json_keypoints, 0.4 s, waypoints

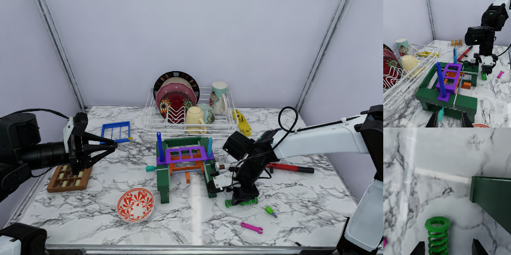R 193 -135 38, -5 26 -96, 98 19 0, 46. L 202 221 259, 43 -88 -19, -90 -42 -7, 24. Camera -186 11 652, 77 -1 -64, 0 -100 2
{"right": {"points": [198.4, -167.2, 153.2, 160.3, -141.6, 37.5, 225.1, -129.2, 37.7]}, "left": {"points": [150.5, 327.1, 281.7, 181.7, 211.8, 257.1, 221.4, 230.2, 260.1]}}

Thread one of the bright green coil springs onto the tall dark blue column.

{"right": {"points": [190.8, -164.8, 134.0, 151.2, -141.0, 18.3, 217.0, -128.5, 17.7]}, "left": {"points": [150.6, 327.2, 281.6, 181.9, 211.9, 257.0, 221.4, 230.3, 259.9]}}
